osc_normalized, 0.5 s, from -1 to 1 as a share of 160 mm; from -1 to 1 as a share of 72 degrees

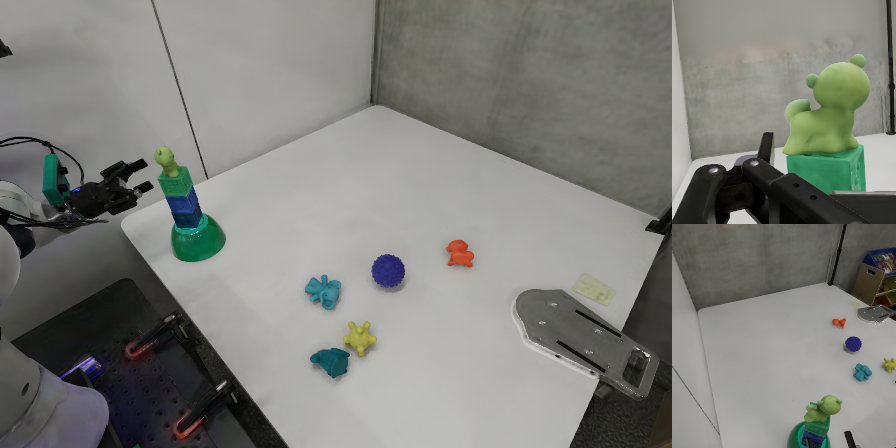R 354 390 259, 92 -31 25, -30 -95 -8, 88. Camera 177 -394 723, 52 51 -68, 70 -72 0

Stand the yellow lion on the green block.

[-0.280, 0.095, 0.068, 0.001, 0.004, -0.001, -0.99]
